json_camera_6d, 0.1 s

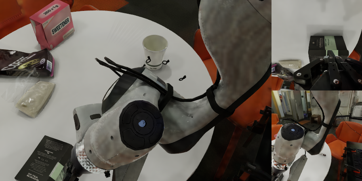R -151 179 659, -46 38 80, -38 73 -57, 0. Camera 755, 0 -62 -79
{"arm": {"position": [-0.151, 0.179, 0.659], "rotation": [0.800, 0.571, 0.186, -0.385, 0.726, -0.570], "gripper": 0.000}}

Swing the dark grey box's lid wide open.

{"arm": {"position": [-0.158, 0.207, 0.689], "rotation": [0.797, 0.574, 0.188, -0.386, 0.724, -0.572], "gripper": 0.000}}
